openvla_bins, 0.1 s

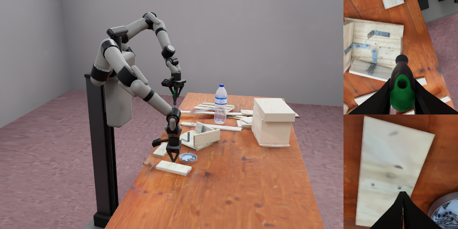R 10 231 1716, -1 93 36, 16 -35 92, 0. L 24 -113 1953, 0 94 34, -79 -21 58, 24. Camera 847, 0 -94 -34

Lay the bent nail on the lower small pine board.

127 129 127 128 130 129 0 128 128 128 128 128 128 38
